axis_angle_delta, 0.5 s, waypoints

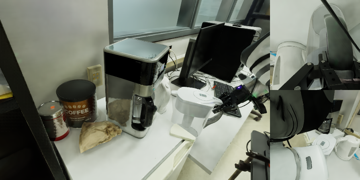R 405 -182 201, 53 22 -82, -37 93 2, 34. Camera 430 525 650, 46 -70 -55, -80 -59 7

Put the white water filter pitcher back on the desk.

position: -0.1 -0.5 -0.6; rotation: -0.82 0.13 0.55 0.8; gripper: 0.0
